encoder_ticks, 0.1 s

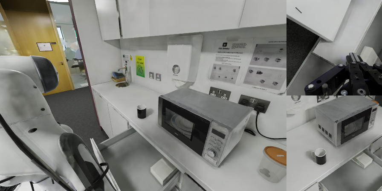R joints -71 5 -19 -146 38 117 -62, 111 -335 -24, 52 37 -77, 64 42 64, 0. Camera 44 -541 593, 66 63 -42, 68 -73 -3
1241,2102,1827,391,2475,3377,1339,0

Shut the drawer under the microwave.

1240,2169,1841,389,2522,3419,1262,0
